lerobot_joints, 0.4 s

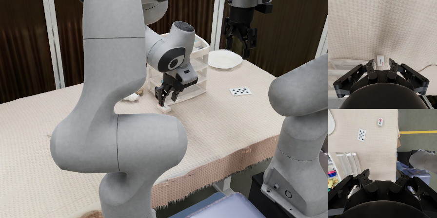R joints 0 -40 1 -154 0 112 44, 326 -250 295, -3 0 -100, -100 -1 3, 85. L joints -21 23 -13 -127 38 155 55, 479 -73 63, 23 6 -97, -23 97 0, 51. Camera -454 363 734, 75 -34 -57, -41 -91 0
{"right_j1.pos": 0.0, "right_j2.pos": -40.2, "right_j3.pos": 0.6, "right_j4.pos": -153.9, "right_j5.pos": 0.1, "right_j6.pos": 112.4, "right_j7.pos": 44.3, "right_grip.pos": 100, "left_j1.pos": -20.6, "left_j2.pos": 23.4, "left_j3.pos": -13.5, "left_j4.pos": -127.0, "left_j5.pos": 38.0, "left_j6.pos": 154.7, "left_j7.pos": 54.8, "left_grip.pos": 60}

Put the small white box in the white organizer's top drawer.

{"right_j1.pos": 0.0, "right_j2.pos": -40.2, "right_j3.pos": 0.6, "right_j4.pos": -153.9, "right_j5.pos": 0.1, "right_j6.pos": 112.4, "right_j7.pos": 44.3, "right_grip.pos": 100, "left_j1.pos": -21.7, "left_j2.pos": 28.1, "left_j3.pos": -11.2, "left_j4.pos": -124.2, "left_j5.pos": 40.4, "left_j6.pos": 156.3, "left_j7.pos": 52.7, "left_grip.pos": 60}
